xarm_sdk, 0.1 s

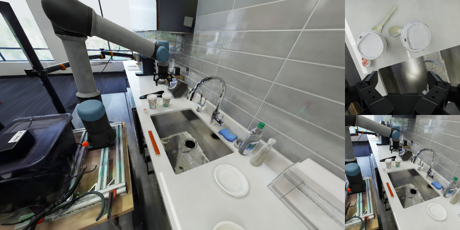R 452 259 236, 0 4 -100, 97 -26 -1, 85. Camera 201 -607 565, 31 77 -56, 94 -34 5
arm.set_servo_cartesian([452.2, 258.5, 235.7, -179.6, -2.1, 75.2])
arm.set_gripper_position(849)

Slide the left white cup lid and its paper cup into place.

arm.set_servo_cartesian([459.8, 250.4, 219.9, -178.4, -11.7, 76.0])
arm.set_gripper_position(850)
